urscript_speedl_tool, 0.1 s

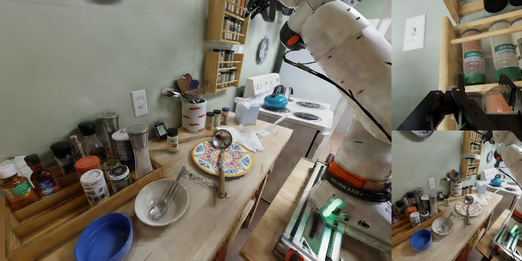R 313 -217 1105, -40 65 64, -86 -3 -50, 49. Camera 407, 2 46 89, 100 -4 0

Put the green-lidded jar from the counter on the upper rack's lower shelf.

speedl(in_tool([-0.001, -0.001, -0.004, 0.00, 0.00, 0.00]), a=5)
rq_move(115)
